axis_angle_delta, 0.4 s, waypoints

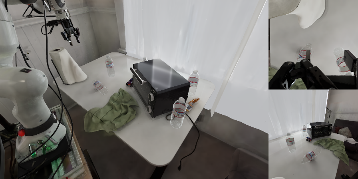R 351 522 317, 4 -14 -99, 91 42 -2, 63. Camera 154 -572 635, 42 66 -62, 81 -58 -7

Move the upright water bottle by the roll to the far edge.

position: 6.0 -4.5 -2.4; rotation: -0.66 -0.43 0.62 19.6; gripper: 7.3
